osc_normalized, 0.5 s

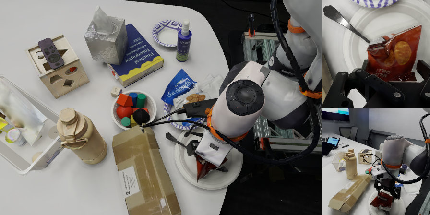R 248 290 62, 1 0 -100, -97 -25 -1, 89. Camera 384 514 776, 3 -46 -89, -100 -7 1

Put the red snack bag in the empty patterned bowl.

[0.001, -0.001, -0.080, 0.000, 0.000, 0.000, -1.00]
